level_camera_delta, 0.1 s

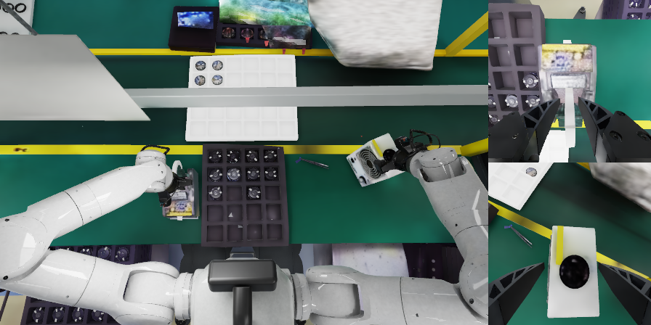R 503 903 231, -1 92 40, 90 -17 40, 90. L -240 952 134, 0 100 -1, -100 0 -2, 40. Camera 1113, 0 97 23, 100 0 0

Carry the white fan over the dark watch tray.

R505502502497501504499 L499503500500500500499
